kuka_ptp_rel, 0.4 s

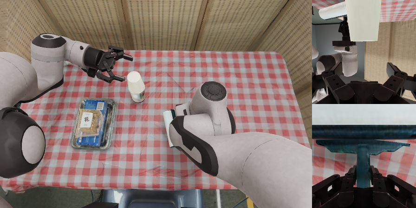R joints 7 6 3 -145 0 149 -138, 444 -175 82, -4 -1 -100, 97 22 -4, 25. L joints 9 38 1 -92 -71 76 -91, 604 100 260, -23 -97 -10, 97 -23 0, 85. Camera 235 -27 863, 36 2 -93, 5 -100 0

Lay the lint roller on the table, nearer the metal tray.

R: PTP_REL {A1 0.87, A2 -1.13, A3 0.69, A4 -7.02, A5 -0.30, A6 6.08, A7 1.84}
R: GRIP(0.0)
L: GRIP(84.8)
